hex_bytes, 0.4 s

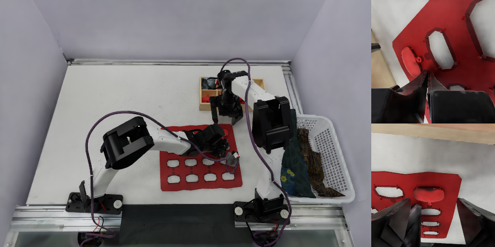R 178 898 534, -3 100 5, 100 3 8, 65. L 148 927 462, 62 70 35, -36 65 -66, 0. Camera 944, 1 86 51, 100 -1 0

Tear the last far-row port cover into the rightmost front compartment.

7D07B98467FF7F97FD31C8008008007F08077F9FFF
